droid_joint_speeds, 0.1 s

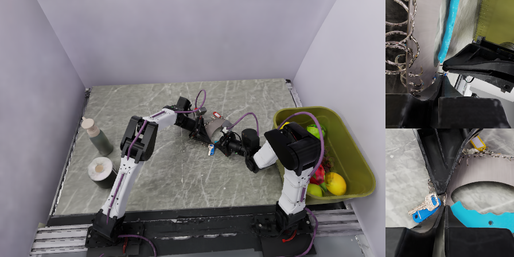R joints 19 111 28 61 -30 -11, 353 -102 27, 59 73 -33, 78 -63 0, 2. L joints -27 151 115 -32 64 -26, 377 -69 27, -27 -87 -41, -10 -39 91, 2. Camera -141 19 881, 57 -2 -82, -6 -100 -2

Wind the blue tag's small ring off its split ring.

[-0.03, 0.16, -0.02, 0.32, -0.07, 0.03, 1.00, 0.00, 0.00, 0.00, 0.00, 0.00, 0.00, 1.00]
